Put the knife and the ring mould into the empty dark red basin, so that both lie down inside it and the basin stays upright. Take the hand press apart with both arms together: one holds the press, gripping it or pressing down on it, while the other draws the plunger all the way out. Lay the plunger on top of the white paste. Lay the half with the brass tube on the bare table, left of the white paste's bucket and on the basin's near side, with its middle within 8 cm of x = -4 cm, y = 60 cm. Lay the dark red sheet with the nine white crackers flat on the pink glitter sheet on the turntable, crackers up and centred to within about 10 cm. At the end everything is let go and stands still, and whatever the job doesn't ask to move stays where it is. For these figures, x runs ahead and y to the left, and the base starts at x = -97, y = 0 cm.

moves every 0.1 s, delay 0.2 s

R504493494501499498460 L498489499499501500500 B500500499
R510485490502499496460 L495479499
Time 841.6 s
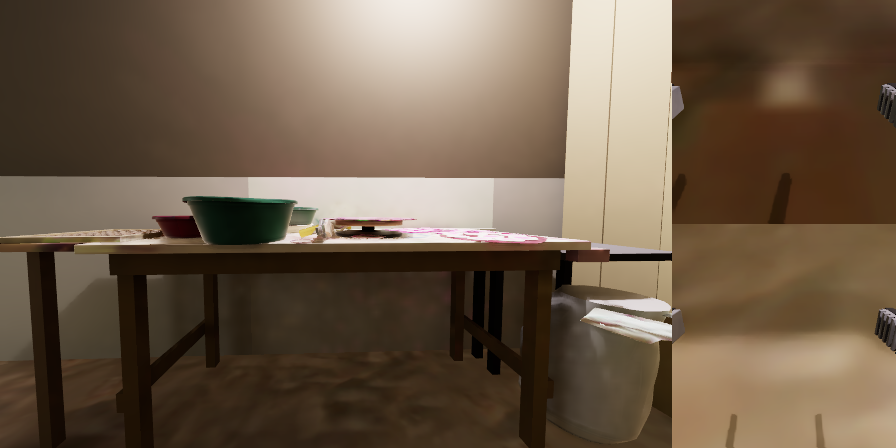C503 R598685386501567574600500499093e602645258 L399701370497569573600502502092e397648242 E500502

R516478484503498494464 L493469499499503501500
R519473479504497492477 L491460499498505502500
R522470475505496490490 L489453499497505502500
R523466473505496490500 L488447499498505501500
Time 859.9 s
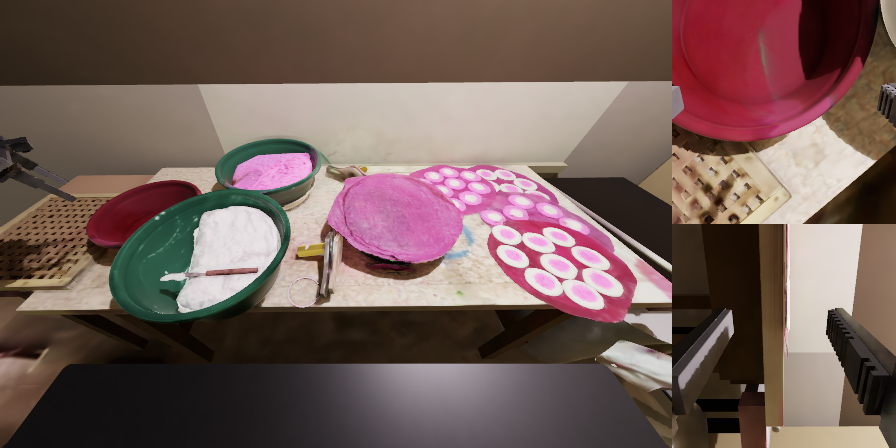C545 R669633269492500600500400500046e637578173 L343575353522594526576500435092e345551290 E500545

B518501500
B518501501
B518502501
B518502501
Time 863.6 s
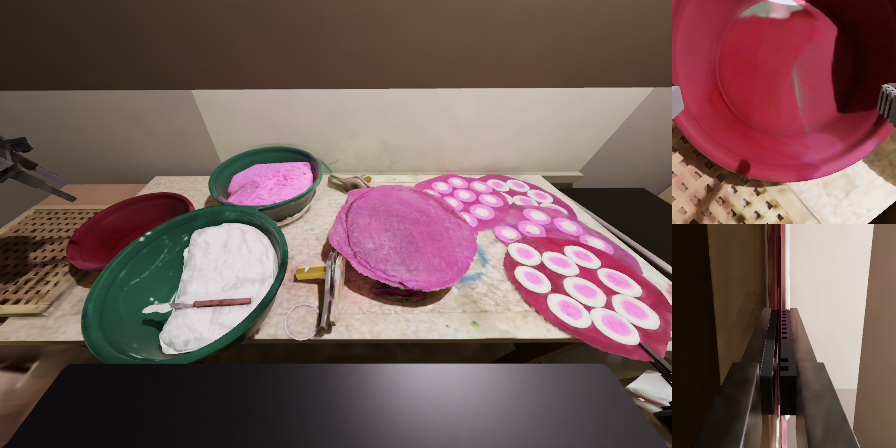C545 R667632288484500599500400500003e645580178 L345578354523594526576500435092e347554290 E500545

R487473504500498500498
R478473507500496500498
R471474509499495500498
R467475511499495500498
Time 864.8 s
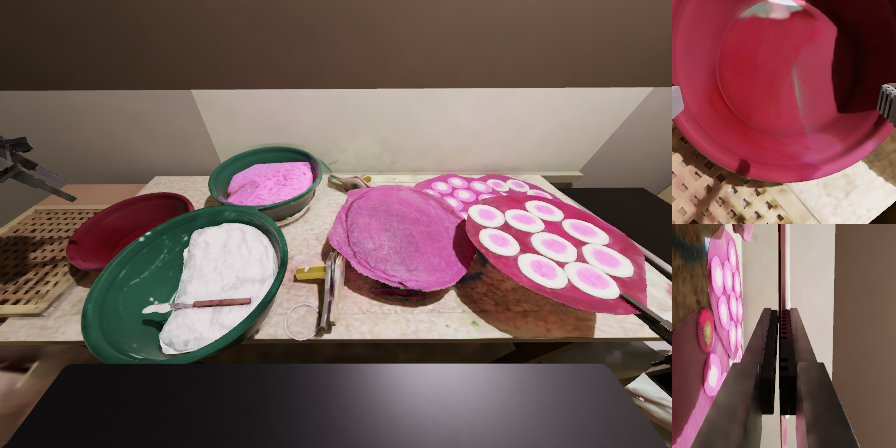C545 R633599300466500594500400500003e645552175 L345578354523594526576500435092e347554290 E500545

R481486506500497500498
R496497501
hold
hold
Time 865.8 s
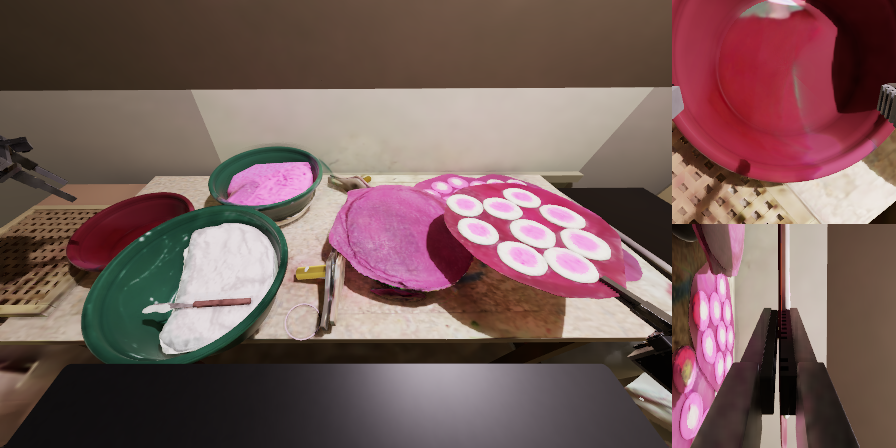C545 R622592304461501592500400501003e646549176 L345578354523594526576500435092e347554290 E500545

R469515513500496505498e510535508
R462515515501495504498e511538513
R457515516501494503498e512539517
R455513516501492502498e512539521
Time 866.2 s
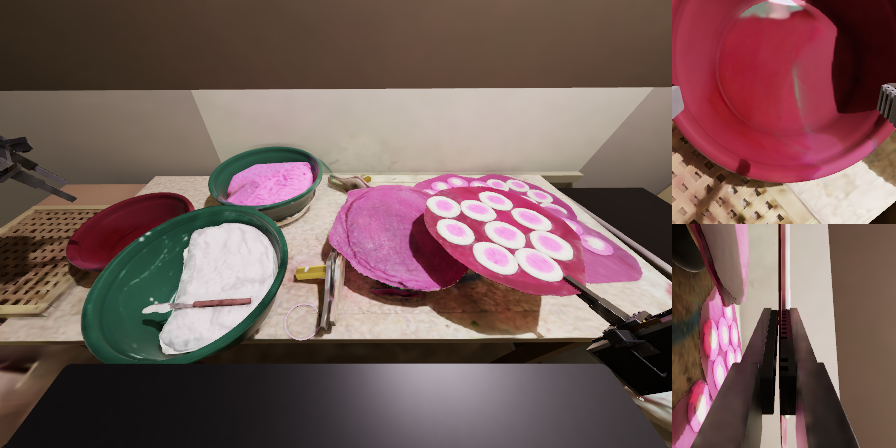C545 R611599308456498590507400501003e650561179 L345578354523594526576500435092e347554290 E500545

R455513513500492500498e512534524
R458512512501492497498e512529526
R463511511501492496498e511525526
R469511508501494495498e510518524
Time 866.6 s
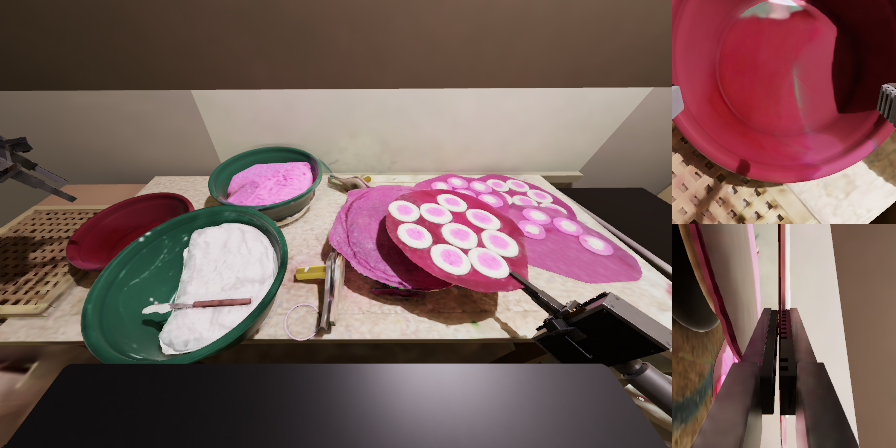C545 R592605315447497585508400502003e655576188 L345578354523594526576500435092e347554290 E500545

R476509506501496495498e508513520
R483507505501496496498e506509515
R491503503501498497498e504505510
R498500501e501501503
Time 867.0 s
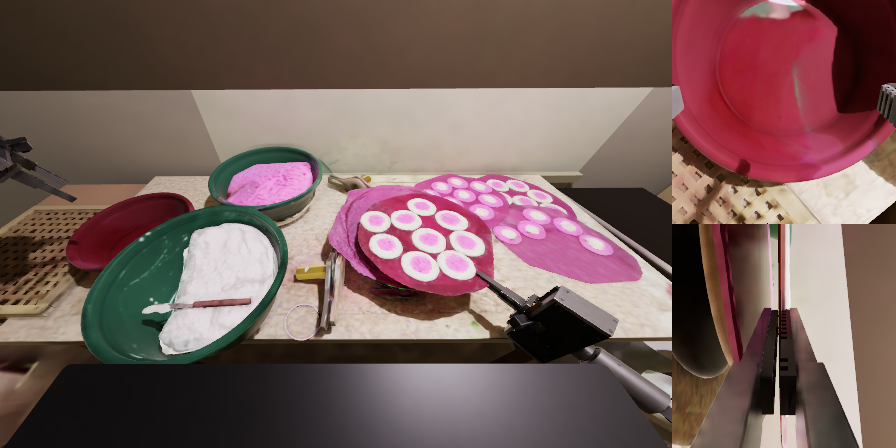C545 R579610318440500580501400501003e659584197 L345578354523594526576500435092e347554290 E500545

hold
hold
hold
hold
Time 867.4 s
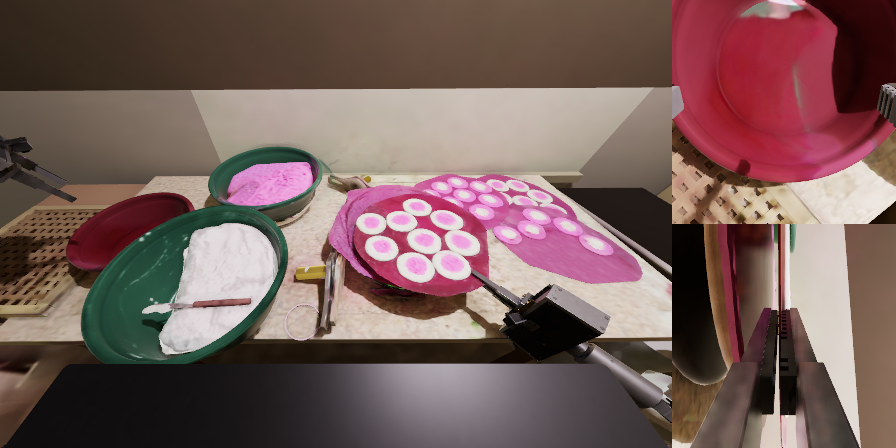C545 R578611318439501579499400501003e660585199 L345578354523594526576500435092e347554290 E500545

R499503501499499499498
R498507501
R499507501
R500505501
R500502500499500500534
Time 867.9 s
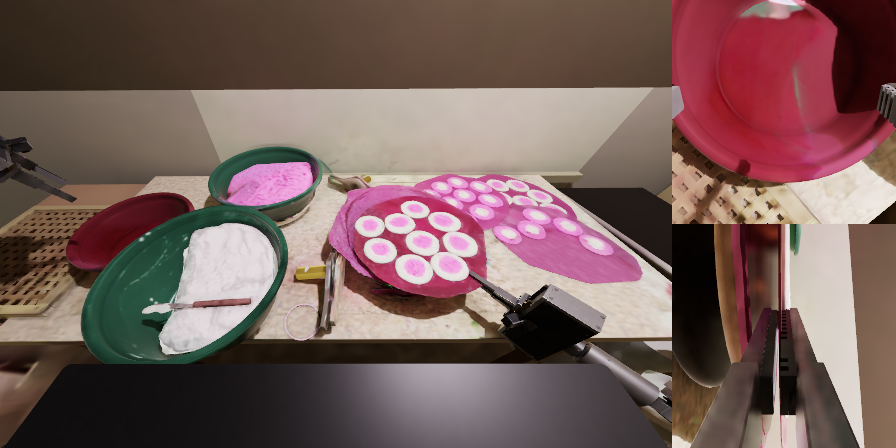C545 R578613319438503578498400502003e660585200 L345578354523594526576500435092e347554290 E500545

R500501500499500500534
R500500500500500500525
R500500500500500500511
hold
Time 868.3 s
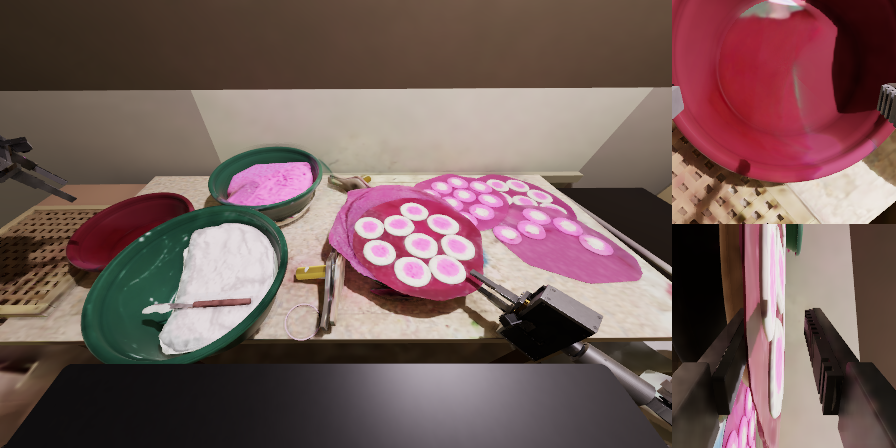C545 R577613319438503578499400502030e660586200 L345578354523594526576500435092e347554290 E500545

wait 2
R504500496
R508500491
R509500489
R507500490
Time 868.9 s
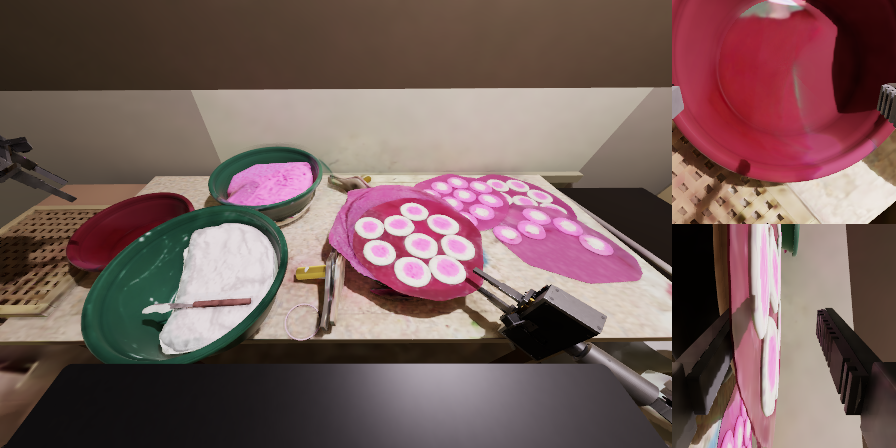C545 R578612318438502578499400501036e660584199 L345578354523594526576500435092e347554290 E500545

R510494489500500500540
R513487487500500500540
R513471490499500500540
R513457494499500499532
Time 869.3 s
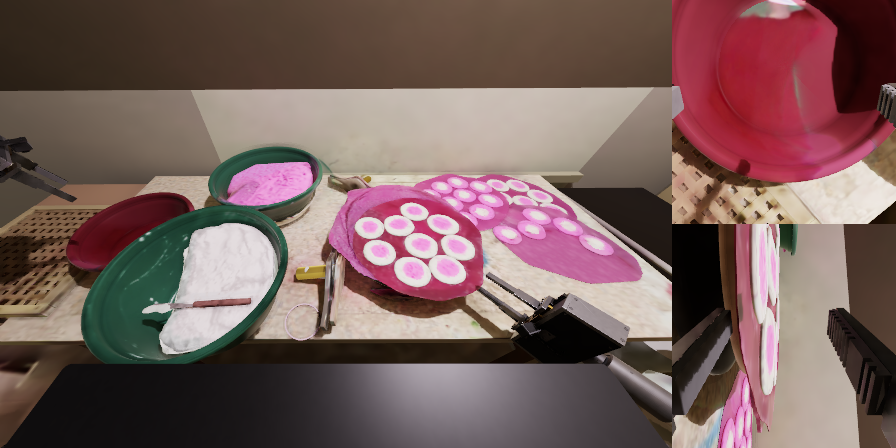C545 R583610313438502578499400501053e659577195 L345578354523594526576500435092e347554290 E500545

R513453494499500499519
R513453494499500500506
R507478496
R503497499
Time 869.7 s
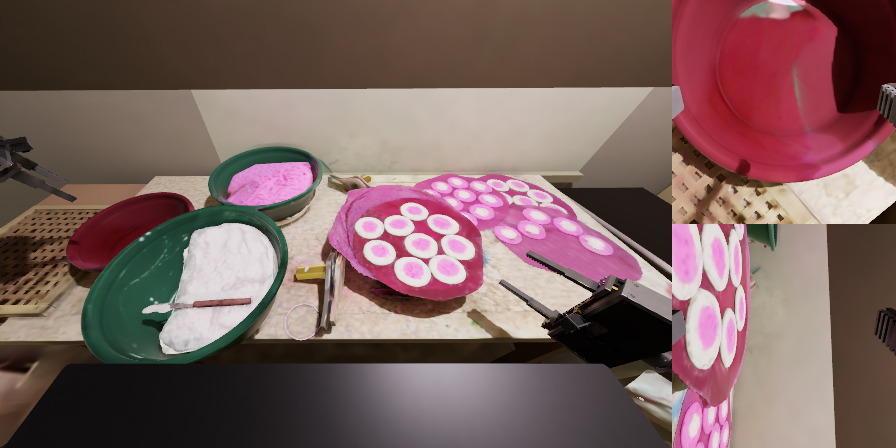C545 R589591311438502578498400501092e659559191 L345578354523594526576500435092e347554290 E500545

hold
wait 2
L498501499500499499500e498502498
L493503497501498498500e494505493
L486506495503496498500e489509487
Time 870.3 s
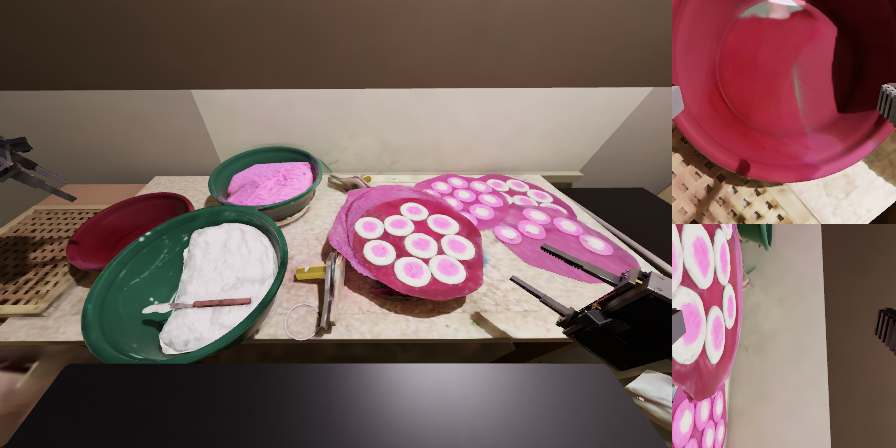C545 R590588310438503578499400502092e658552189 L345578354523594526576500435092e346555290 E500545

L479508492504493497500e484513479
L473507487505491497500e480513472
L467503483507490498500e478512464
L465497481508490499500e477507459
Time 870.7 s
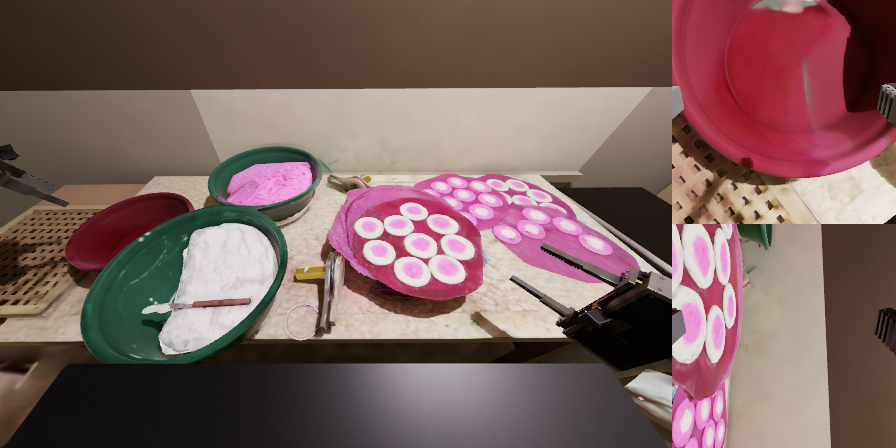C545 R590588310438503578499400502092e658552189 L338580351524592532581500441092e341558283 E500545

L464488478509490502500e478501454
L467477476509490505500e481493450
L473468475509491507500e484483449
L484458478509494510500e489473451
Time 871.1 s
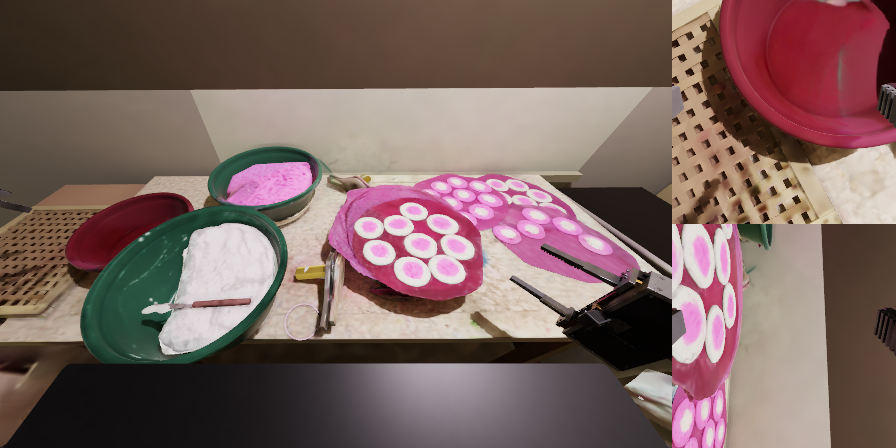C545 R589588310438503578499400502092e658552189 L323577343517586548589507455092e332560265 E500545

L502450485507498513500e495462457
L523449495505503516500e501452466
L544452504504508517500e508446474
L566467512499512517500e515441488
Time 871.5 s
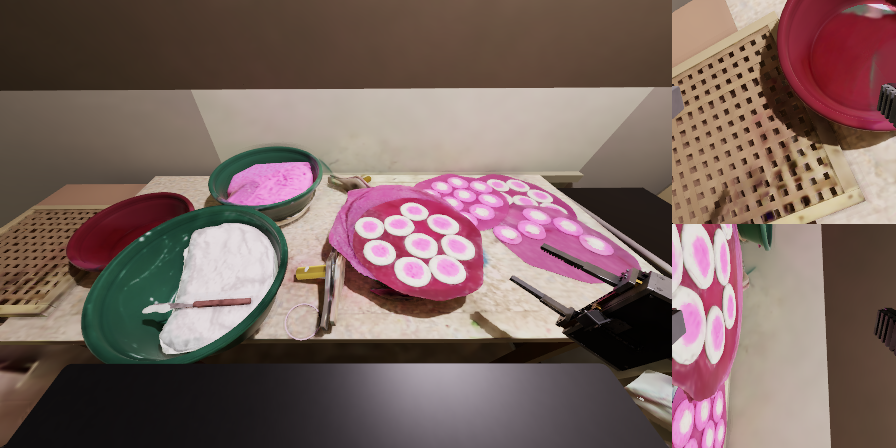C545 R589588310438503578499400502092e658552189 L320556336501580561589528463092e328547246 E500545

L586483516497516516500e521441501
L601505516493519515500e527443513
L609528510488521512500e532448525
L611548499485523510500e536454535
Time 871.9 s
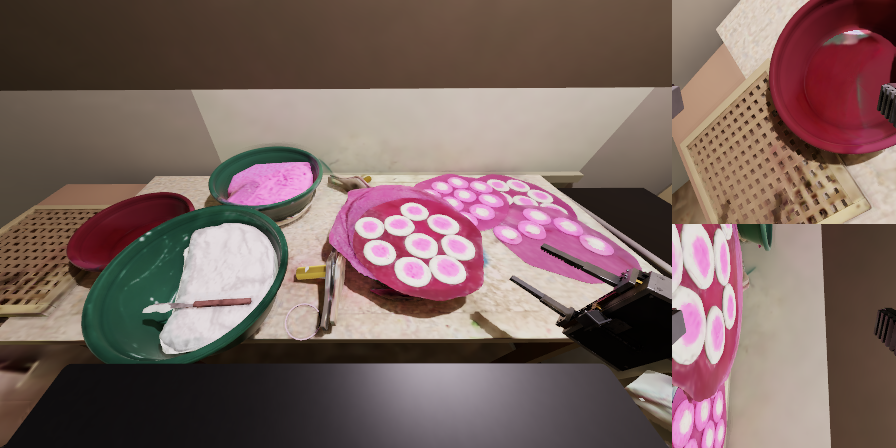C545 R590588310438503578499400502092e658552189 L352544341494579561570547446092e335523242 E500545

L607564485482523509500e538463540
L597573470480522507500e540472545
L584576456478520506500e539481546
L569571447479518505500e538488544
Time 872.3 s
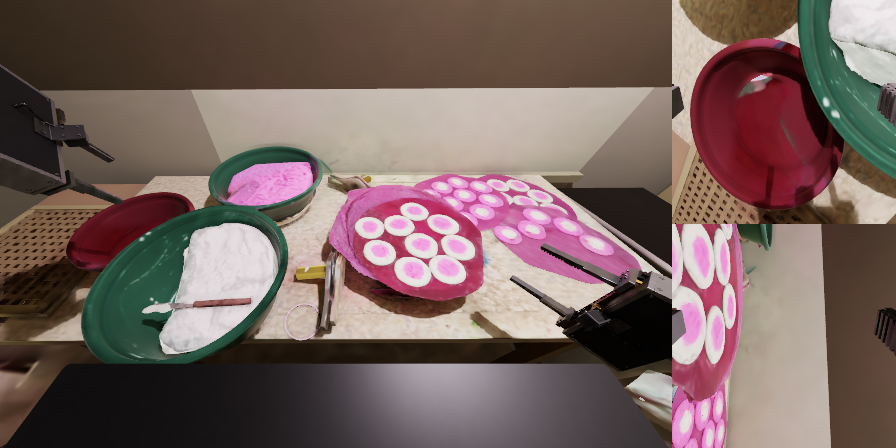C545 R590588310438503578499400502092e658552189 L399565338500590543540539417092e350505256 E500545

L554563442480516504500e534495539
L540553442482512503500e530500534
L528540450485509502500e523502527
L518527463489507501500e518502519
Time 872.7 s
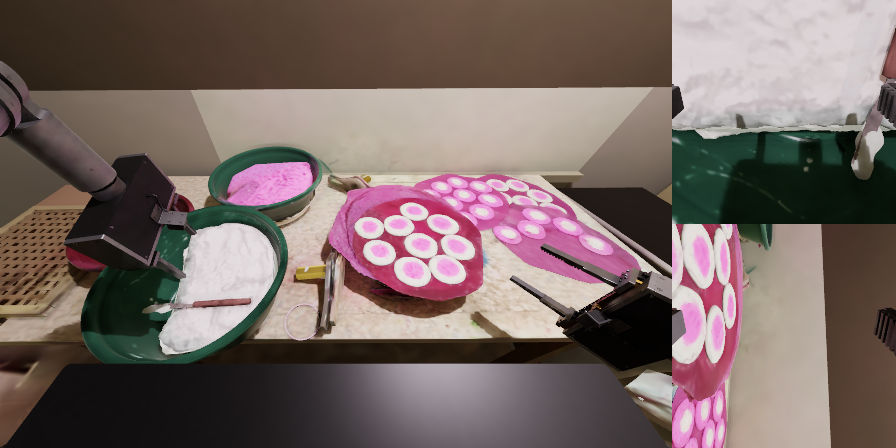C545 R590588310438503578499400502092e658552189 L427594315501599514515513402092e365500273 E500545

L509515478494504501500e510502510
L502505492e504501504
hold
hold
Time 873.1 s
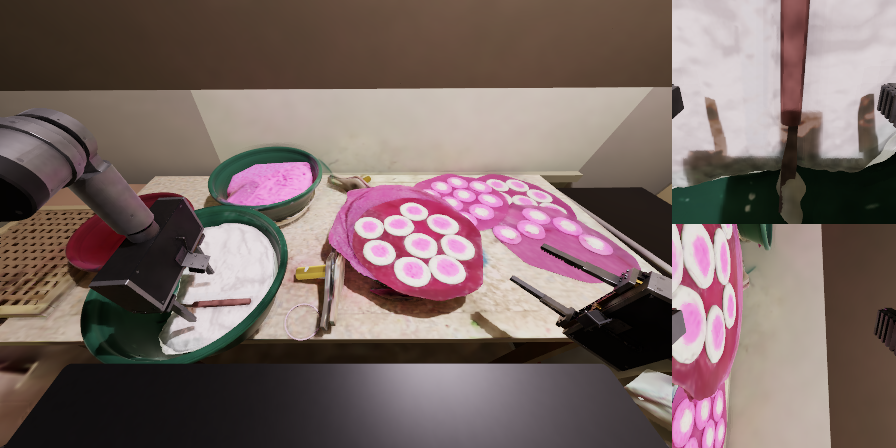C545 R590588310438503578499400502092e658552189 L433604302500600500506500400092e372501280 E500545

hold
hold
L501501499500500500460
L502503499500500500460
L502504500500501500460
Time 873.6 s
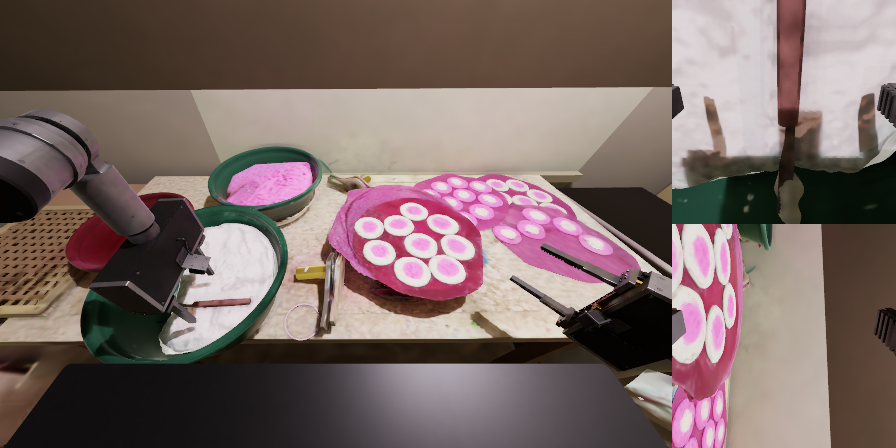C545 R590588310438503578499400502092e658552189 L434604302500600500506500400087e372501281 E500545

L502503500500501500467
L502503499500500500480
L501502499500500500492
L501502500
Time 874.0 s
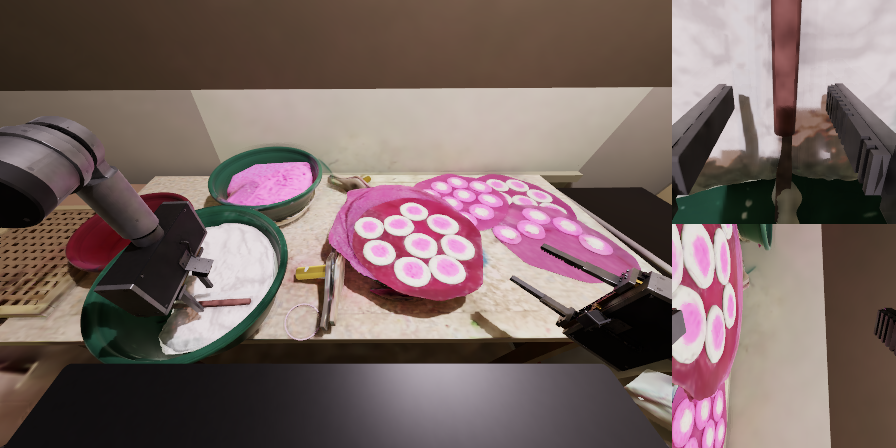C545 R590588310438503578499400502092e658552189 L435606301500600500505500400042e373501282 E500545

L502503500
L503503499
L502503499
L502503500
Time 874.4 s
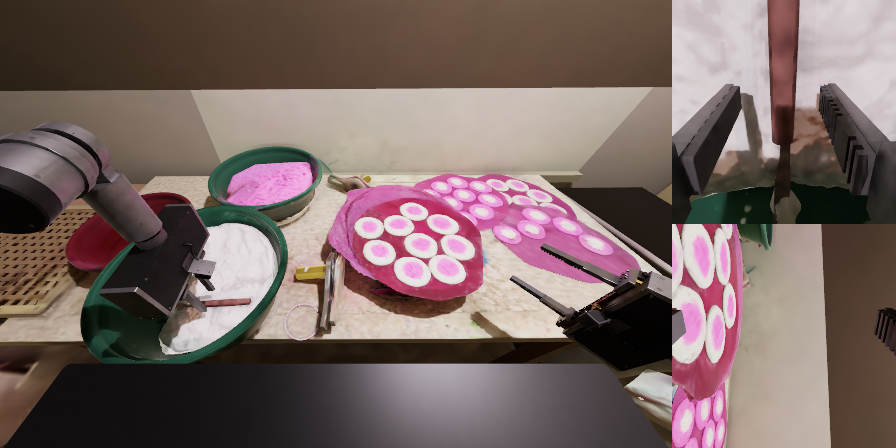C545 R590588310438503578499400502092e658552189 L435607301500600500505500400037e374501282 E500545

L501502500
L501502500500501500500
L502503500
L502504499
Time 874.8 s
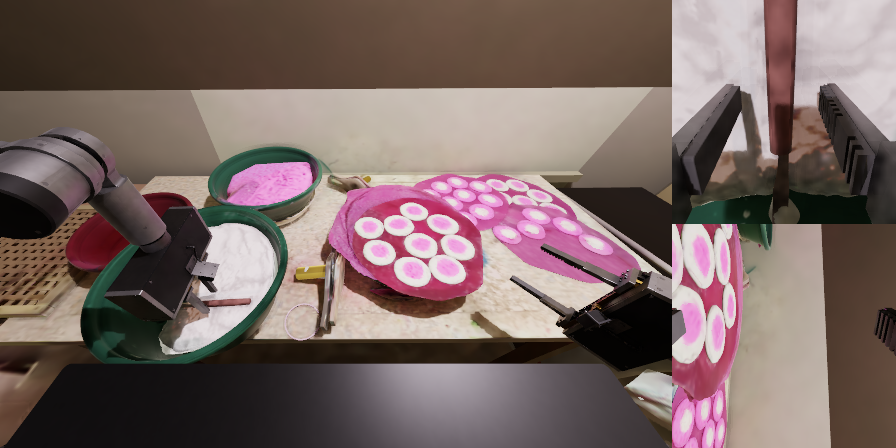C545 R590588310438503578499400502092e658552189 L436608301500600500505500400037e375501283 E500545

L502504499
L501503500
L500504500e497505504
L500502500e496505503
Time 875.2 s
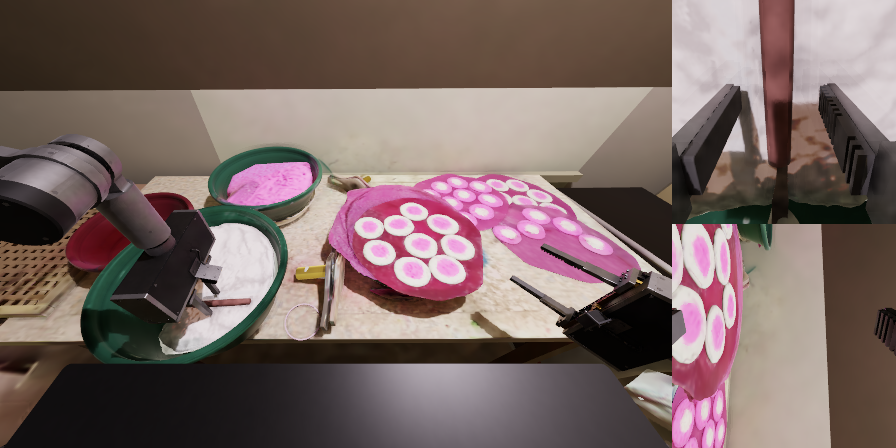C545 R590588310438503578499400502092e658552189 L437609300500600500504500400037e376501284 E500545

L500502500
L500504500
L499502500
L499502500
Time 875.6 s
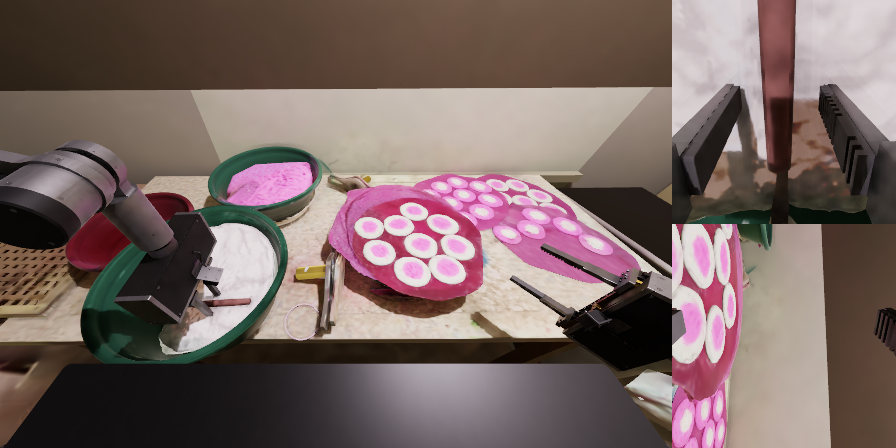C545 R590588310438503578499400502092e658552189 L437611300500600500504500400037e376502285 E500545

L500503500
L500502500
L500500500
hold
